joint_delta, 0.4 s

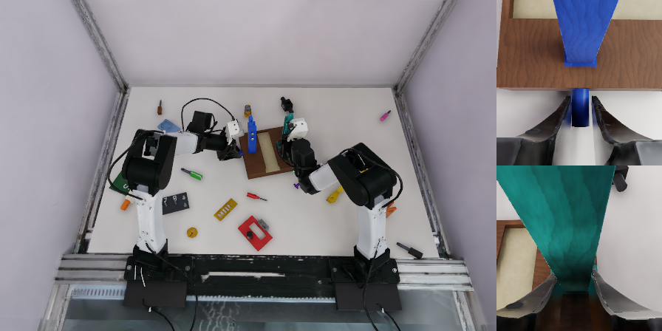R joints 31 117 45 57 18 7, 443 -90 62, 95 21 -24, 21 -98 -2, 24. L joints -15 121 68 0 51 43, 409 79 33, 18 -85 -50, -97 -22 4, 16. Camera -185 27 990, 49 1 -87, 1 -100 -1

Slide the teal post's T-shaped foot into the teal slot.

R513503511482510518476 L497501504503506507484
